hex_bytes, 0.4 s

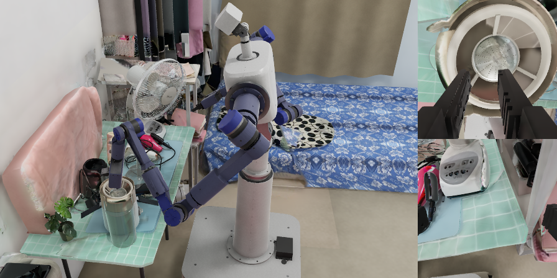R -68 1226 2096, -83 56 7, 24 23 94, 82. L -365 1135 1353, -18 96 20, -4 -21 98, 19. Base. Camera 1388, 0 56 83, 100 0 0

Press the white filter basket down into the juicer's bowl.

8008008008008008000007F780B85C84B7F781EC2E800800800
